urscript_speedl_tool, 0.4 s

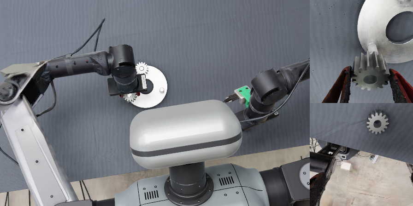R 270 1169 128, 2 96 -29, 92 9 38, 95. L -75 1241 233, 3 98 -17, 99 -1 14, 42. Camera 1314, 0 99 17, 100 0 0

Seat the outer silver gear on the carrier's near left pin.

speedl(in_tool([0.000, 0.000, 0.000, 0.00, 0.00, 0.00]), a=5) # right
rq_move(2) # right
speedl(in_tool([0.002, -0.003, 0.005, 0.00, 0.00, -0.01]), a=5) # left
rq_move(255) # left
